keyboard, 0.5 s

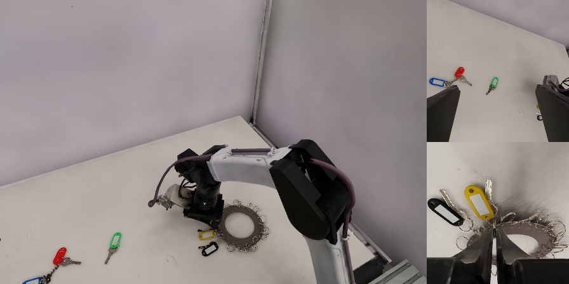R 3 678 421, -13 99 1, 12 0 99, 6. L -364 392 185, -26 20 95, 81 -50 32, 86. Camera 714, 0 66 75, 100 0 0

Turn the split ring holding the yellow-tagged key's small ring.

R> a4 r1 w5 i2 e8 j8 x6 L> d21 f25 w18 e9 j4 x66
